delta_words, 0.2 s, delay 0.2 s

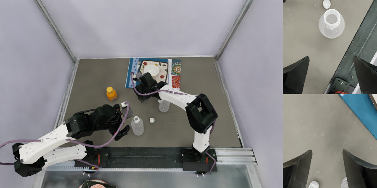R -26 870 489, -44 79 44, 75 5 66, 60. L -124 753 255, 62 72 32, 45 1 -89, 87. Camera 964, -4 87 50, 100 4 0

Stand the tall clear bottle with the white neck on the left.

R left 10 up 26 away 11 tipaway 4 tipleft 3 open 1 L right 20 up 5 away 8 tipaway 1 ccw 1 tipright 3 open 1
